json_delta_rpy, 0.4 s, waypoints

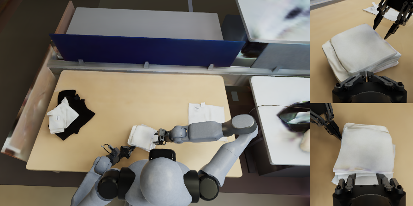R 337 24 81, 20 48 -85, 98 -14 16, 51. L 279 155 56, 55 -56 -62, -72 -70 0, 4. Camera -86 36 1330, 50 -1 -87, 3 -100 3

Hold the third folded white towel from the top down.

{"right": {"position": {"x": 0.1, "y": 0.0, "z": 0.1}, "grip": 0.56}, "left": {"position": {"x": 0.0, "y": 0.0, "z": 0.3}, "rotation": {"roll": -0.1, "pitch": 0.0, "yaw": 0.0}, "grip": 0.04}}
